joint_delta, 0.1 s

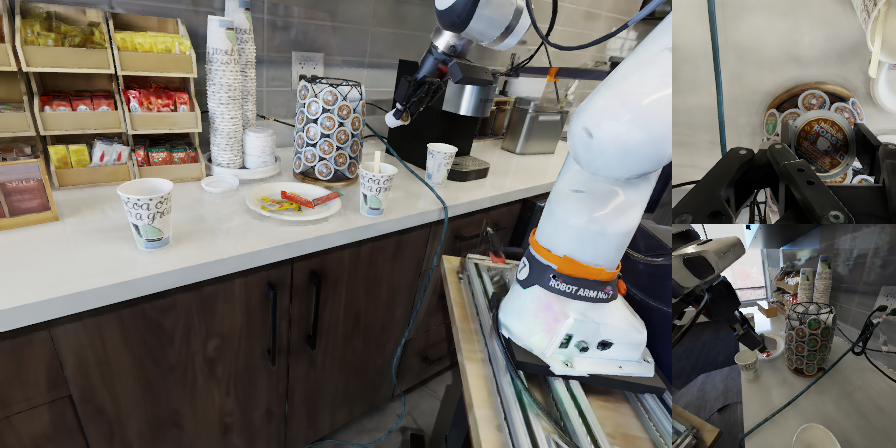R joints -29 -25 -33 -154 1 156 -23, 411 262 221, 23 37 -90, -76 64 7, 50. Camera -521 286 376, 89 11 -45, 17 -98 9

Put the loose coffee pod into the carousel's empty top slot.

R662461364453570701362460
